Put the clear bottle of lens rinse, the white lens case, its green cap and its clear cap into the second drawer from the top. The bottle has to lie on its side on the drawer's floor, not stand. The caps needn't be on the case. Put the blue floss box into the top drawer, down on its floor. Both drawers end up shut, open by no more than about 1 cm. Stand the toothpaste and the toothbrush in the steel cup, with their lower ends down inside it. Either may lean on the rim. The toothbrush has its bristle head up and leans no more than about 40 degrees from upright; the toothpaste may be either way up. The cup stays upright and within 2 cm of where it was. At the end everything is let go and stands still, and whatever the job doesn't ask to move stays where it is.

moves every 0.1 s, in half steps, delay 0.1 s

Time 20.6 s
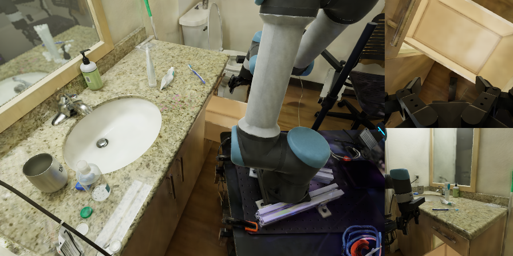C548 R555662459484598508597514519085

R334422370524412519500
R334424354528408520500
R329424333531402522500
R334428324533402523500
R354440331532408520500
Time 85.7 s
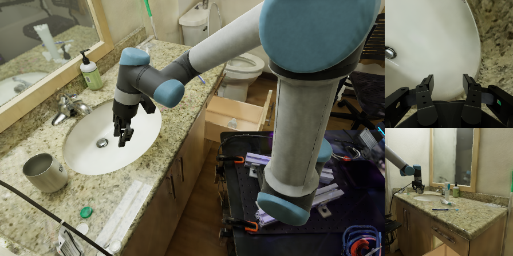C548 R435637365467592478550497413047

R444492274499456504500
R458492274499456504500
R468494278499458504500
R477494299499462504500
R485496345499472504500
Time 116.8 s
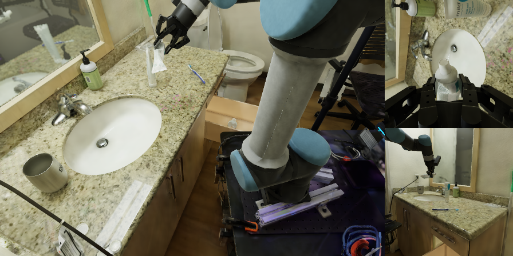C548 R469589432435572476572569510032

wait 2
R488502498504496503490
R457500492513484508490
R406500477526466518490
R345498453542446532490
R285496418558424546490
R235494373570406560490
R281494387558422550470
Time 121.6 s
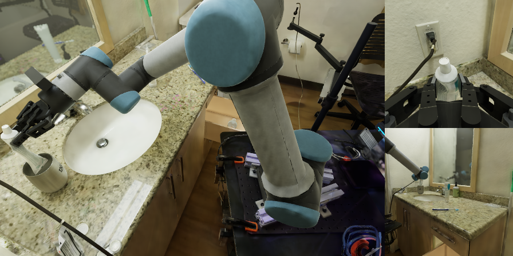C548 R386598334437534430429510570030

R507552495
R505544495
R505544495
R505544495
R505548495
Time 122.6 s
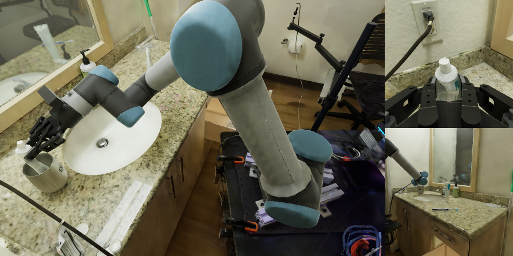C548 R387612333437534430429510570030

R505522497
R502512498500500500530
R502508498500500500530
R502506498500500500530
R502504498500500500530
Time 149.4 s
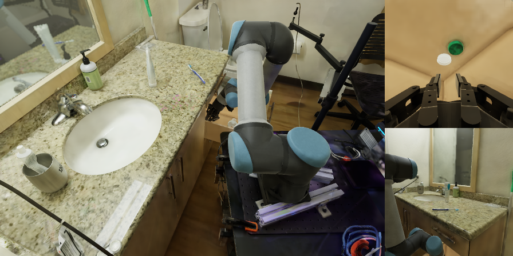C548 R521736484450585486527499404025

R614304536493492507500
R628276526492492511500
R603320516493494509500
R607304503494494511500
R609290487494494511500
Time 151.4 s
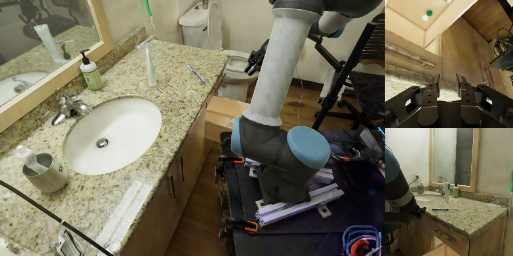C548 R566641474437573474536498407025

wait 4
R491502507502494498500
R471502520509474495500
R436502542519444491500
R394502564530408486500
R345498586541374481500
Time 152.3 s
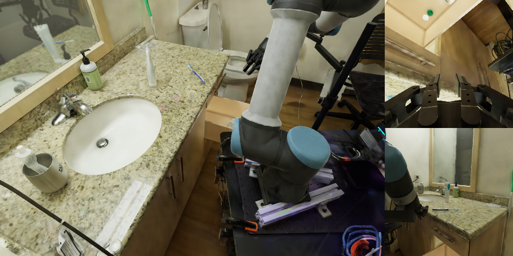C548 R565640475439574472542499409025

R299494600549346480500
R256488604551328481500
R299490579540364485500
R276484570536360485500
R264478557534362487500
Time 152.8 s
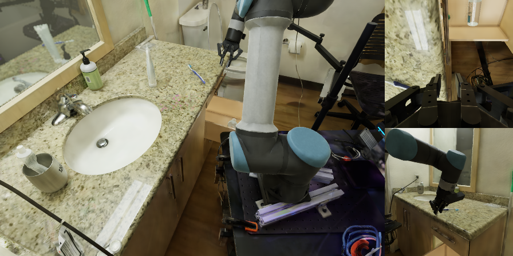C548 R536639489477588459594509466025

R250474544532362486500
R300478531524392489500
R318480519519406491500
R361484509513430492500
R404490505509454495500
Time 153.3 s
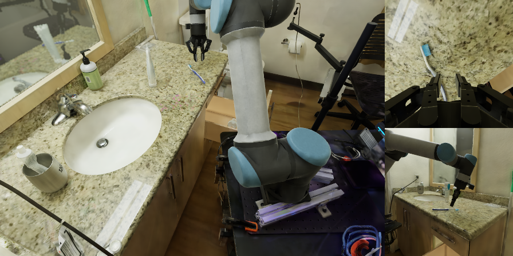C548 R505636496507594467596503528025

R439496502506470497500
R466500501502484498500
R482502500502492498500
R490502501
R494502501
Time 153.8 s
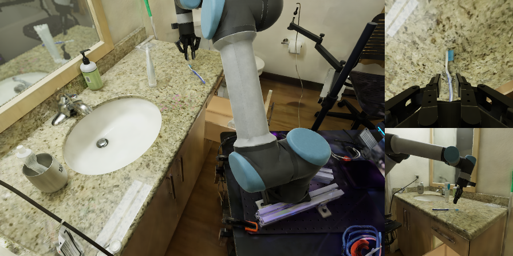C548 R496635496513595472590500543025

R496502501
R498502502
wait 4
R503512496
R505522493
R506534489
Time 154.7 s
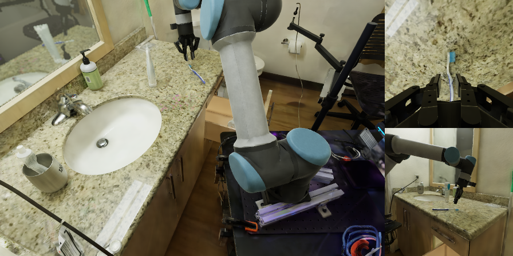C548 R495635496514595472590500544025

R506536487
R508540487
R508540487
R508540485
R508538487
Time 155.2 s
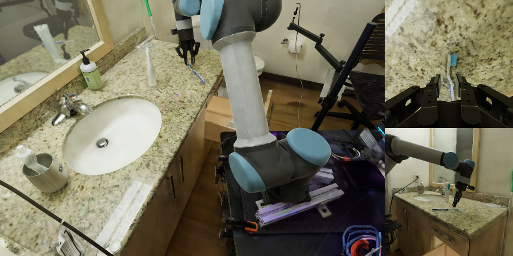C548 R496641495514595472590500544025

R508530487
R507524491
R507514493
R505506495
R505500497500500500475
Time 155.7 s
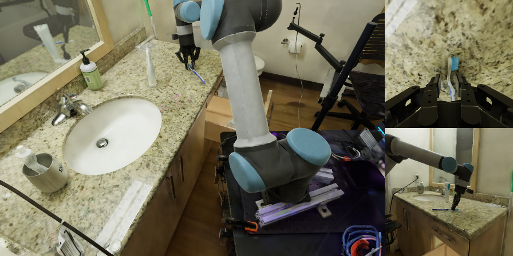C548 R496647493514595472590500544025

R504496499500500500475
R504496499500500500475
R504496499
R502498498500500500485
R502498498500500500494
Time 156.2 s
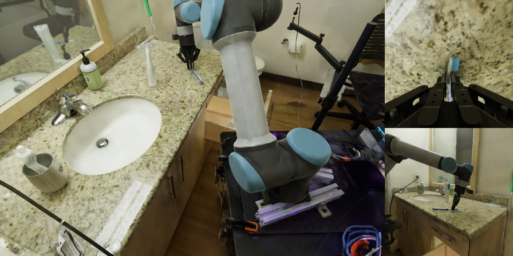C548 R497647493514595472590500544007

R502498500500500500494
R500498500500500500494
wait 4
R498488502
R497476504
R497464506
R497458508
R495452507
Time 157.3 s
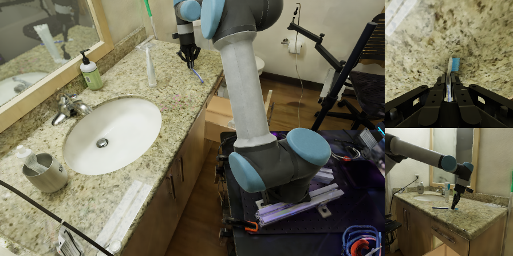C548 R497644493514595472590500544007

R495450507
R495450507
R495450507
R495462505
R495474503
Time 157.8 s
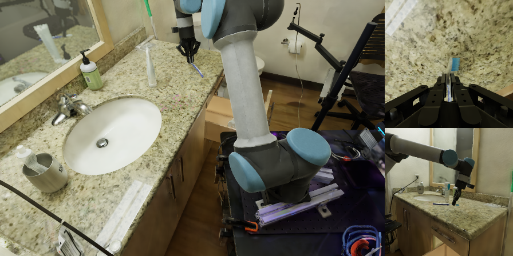C548 R497637494514595472590500544007

R498484502
R498492502
R498496502
hold
hold
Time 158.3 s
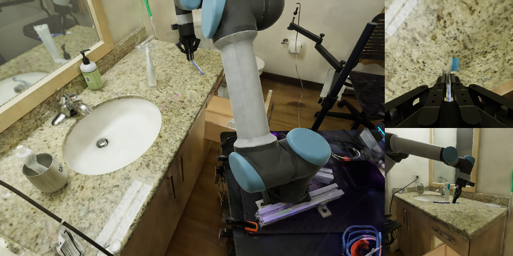C548 R496635494514595472590500544007

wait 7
R493496493502500502494
R474476480509494505494
R445444458519488511494
R413406430532480517494
R385372395545472524494
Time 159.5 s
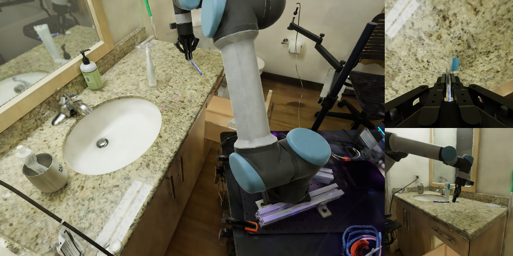C548 R493632493512596476589500545007

R366342358556464532494
R392370378547470527494
R390356348552464531494
R392348316556460536494
R416378347545468528494
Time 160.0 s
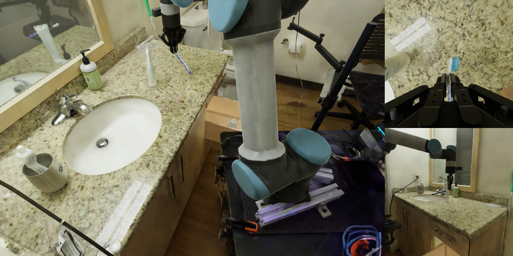C548 R478615477502600499582499557007

R418368315550464535494
R430368291553460538494
R449396329542468530494
R458394308546466535494
R471402302546466535494
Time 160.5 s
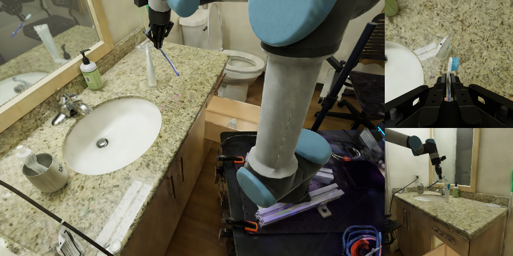C548 R464594448481595525569495572007

R479408299546466535494
R489420313540468532494
R496440352531474524494
R502462399520482517494
R502478442513490510494
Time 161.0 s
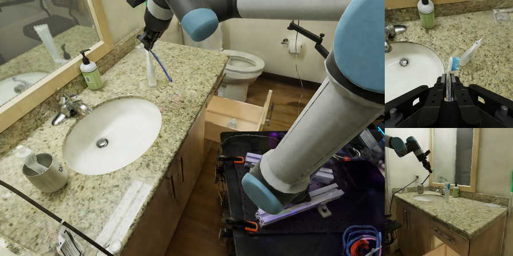C548 R461582423462584539559489580007

R502488470507494505494
R500494486
R501496492
R501496496
hold
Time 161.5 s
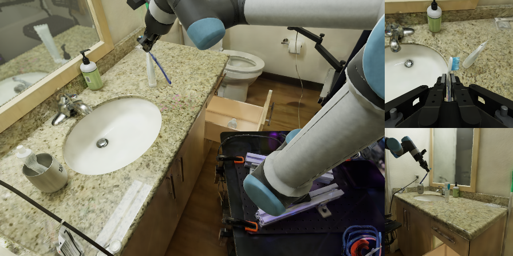C548 R461579415457580541556488582007

hold
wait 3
R490502497500498502494
R465500487501492506494
R427500470504484513494
R382500446507474521494
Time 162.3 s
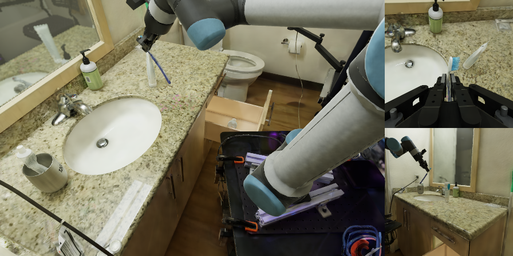C548 R460579415456580541555488583007

R338500413510462530494
R305500378513452538494
R282498339514444544494
R327498363511454536494
R325500331509450540494
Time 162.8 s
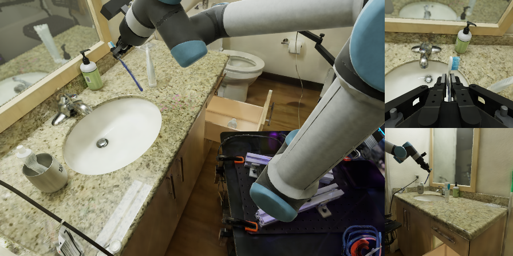C548 R436579401437569535539490592007

R331502301508444542494
R369502335505456535494
R370502300507450537494
R379504276507446539494
R410504318504456531494
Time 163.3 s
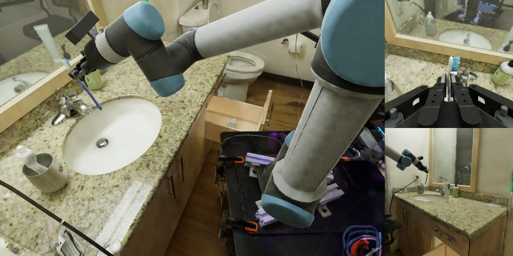C548 R413579375418554519516491598007

R417506297504452533494
R434508291504452533494
R446510287504454533494
R460510303502458531494
R475510345501466524494
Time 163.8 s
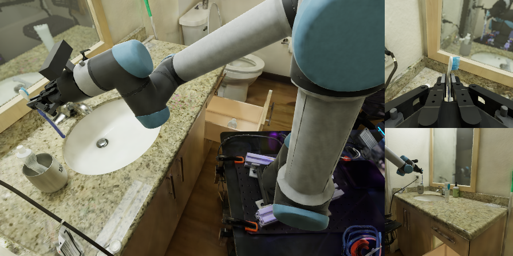C548 R402580347408540500495489599007

R484508395500478516494
R492506438499486510494
R494504469499494504494
R496502485
R497502494
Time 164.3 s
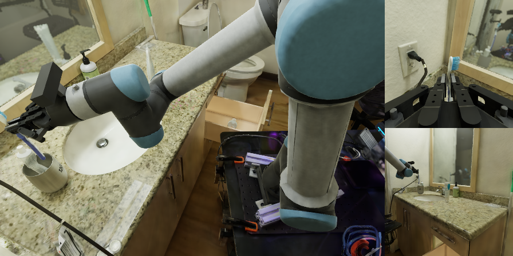C548 R399581328406530487483488598007

hold
hold
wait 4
R500512502
R500524502
R498536502
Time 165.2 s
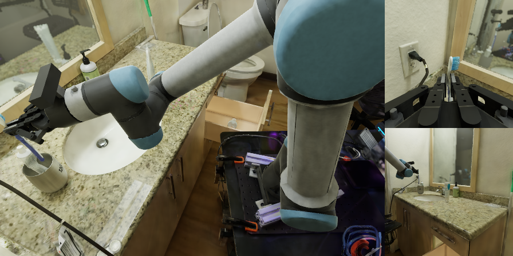C548 R398581328406530487482488598007

R498544500
R498550500
R498552500
R498544500
R500544500
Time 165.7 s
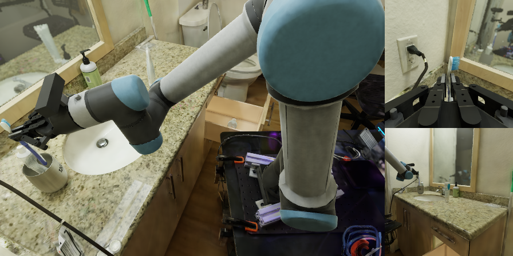C548 R397587328405530487483488598007

R500546500
R502548500
R502552498
R502554498
R502554498
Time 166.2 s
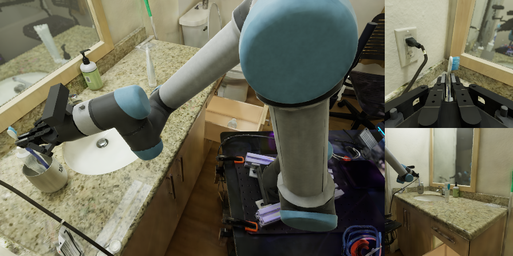C548 R397593328405530487483488598007

R502546498
R502546498
R502546500
R502550500
R502552500
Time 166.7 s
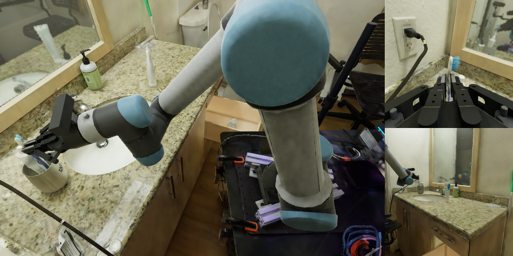C548 R397600328405530487483488598007

R502552500
R502552498
R504544499
R504534499
R504522499
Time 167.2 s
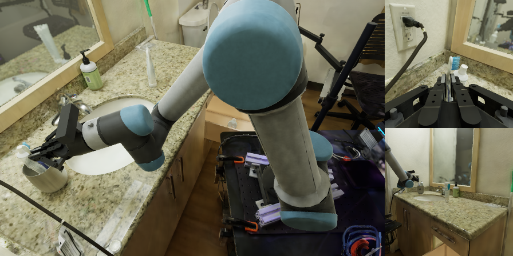C548 R397606328405530487483488598007

R504514501500498500520
R502510500500498500520
R502506500500498500520
R502506500500500500520
R502504500500500500514
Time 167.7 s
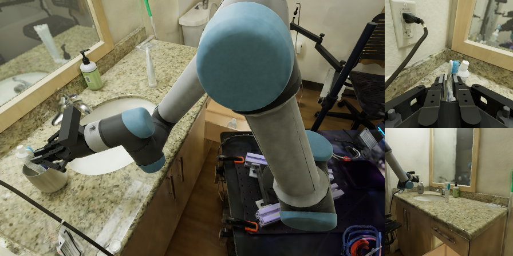C548 R397609328405530486482488598020

hold
hold
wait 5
R510492501
R520486503
R530480504
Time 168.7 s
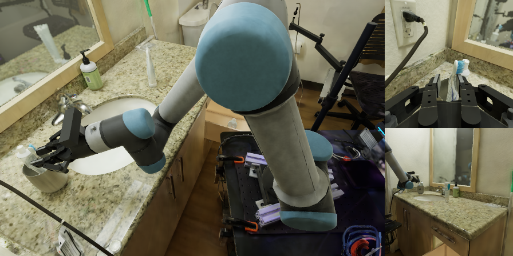C548 R398609328406530486482488598026

R536474505
R540472505500500500526
R540470505500500500526
R542470506500500500526
R542470504500500500526
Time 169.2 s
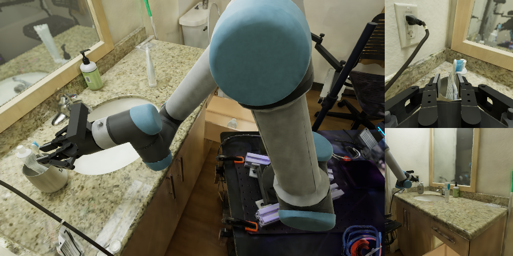C548 R403606329406530487482488598031

R532476502500500500516
R522482501
R512488500
R506492499
R504494499
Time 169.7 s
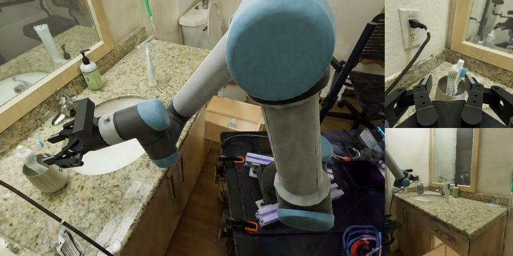C548 R407603329406530487483488598052

R502496498
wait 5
R498502500498500500500
R498504498493502495500
R501506496483506490500
R501510494470510484500
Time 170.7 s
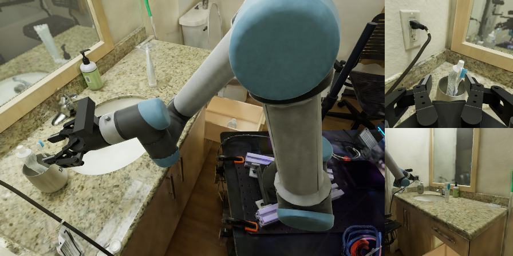C548 R407603329406530487483489598052

R503510490459514478500
R506514485447520473500
R511516481438526467500
R515520478431532460500
R520522474425536455500
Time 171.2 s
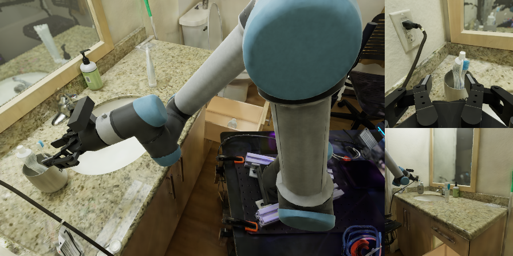C548 R408605328409539486491513599052

R526524471420542453500
R532526470418546450500
R539526469418552448500
R545526468420556449500
R551526467424558447500
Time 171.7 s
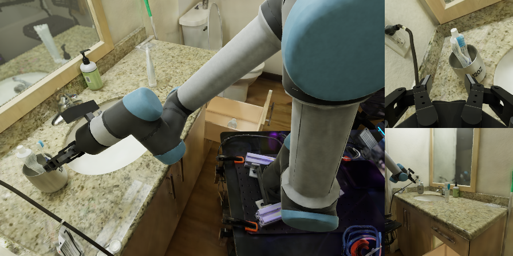C548 R412609324418555486519550584052

R555526467428560448500
R559526468434558451500
R559524470440558453500
R558520474447554456500
R554518475455550462500
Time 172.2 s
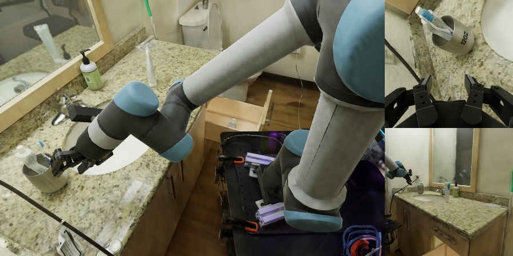C548 R420613319430570486556566551052

R549516479462544467500
R541512481472536472500
R532508486481526479500
R521504491488516486500
R513502496493510493500
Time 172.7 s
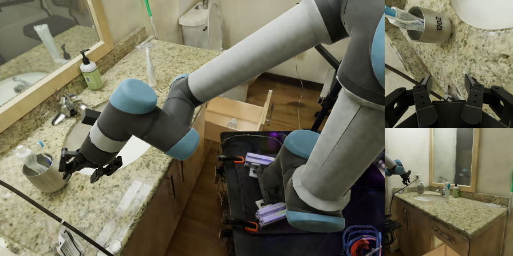C548 R426616316439578486574562526052

R506498499496506497500
R502498498
hold
hold
hold
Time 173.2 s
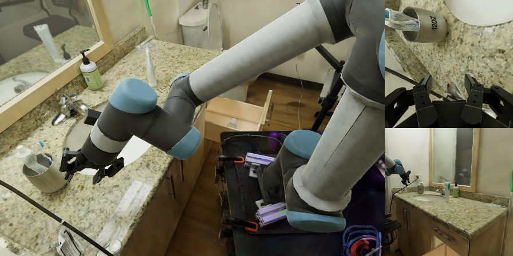C548 R428616316441579486577561521052

hold
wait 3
R500502498498500498500
R504510488495506491500
R509522475488512484500
R516534460481522473500
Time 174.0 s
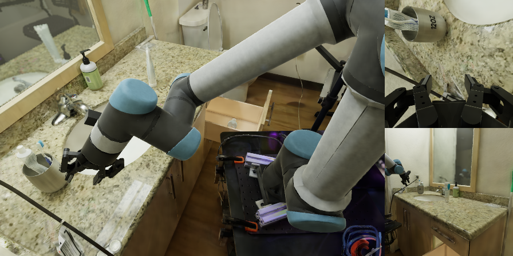C548 R428616315442580486577560519052

R524546445475532462500
R532556430472540454500
R541562419471548446500
R552566412474554440500
R561564409476558438500
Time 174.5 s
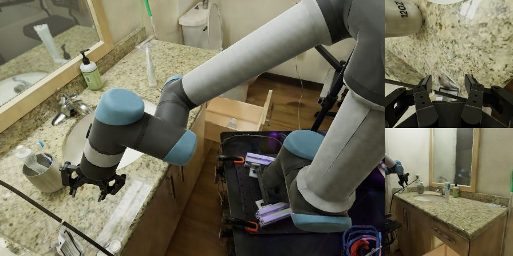C548 R432623307455588484589545499052

R569562411482560437500
R572556417488560440500
R571548423493556445500
R568540435499550451500
R558530447501542460500
